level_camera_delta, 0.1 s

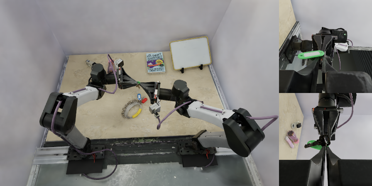R 9 619 418, -99 1 16, -1 -100 1, 2. L -27 619 437, 99 1 10, 1 -100 1, 6. Camera 879, -1 86 52, 100 1 0

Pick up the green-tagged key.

R500500500500500500498 L500499498500500500499
